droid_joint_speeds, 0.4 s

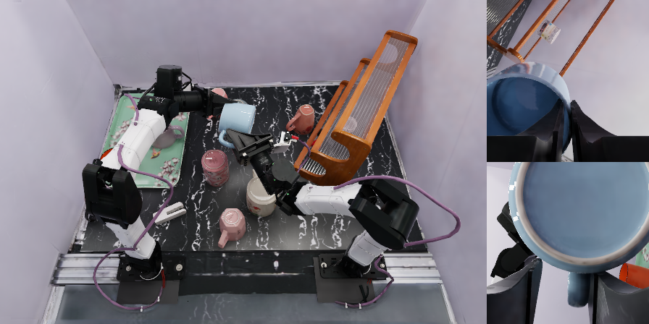R joints 56 92 41 64 27 81, 303 53 276, 87 45 21, 21 3 -98, 45. L joints -13 99 90 -25 47 -92, 398 59 302, 37 -85 -38, 58 -11 81, 7. Camera -179 20 953, 50 1 -86, 0 -100 -1

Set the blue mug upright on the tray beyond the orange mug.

[0.04, -0.05, -0.17, 0.13, 0.04, 0.00, 0.50, 0.07, 0.01, 0.13, -0.14, 0.05, 0.13, 1.00]
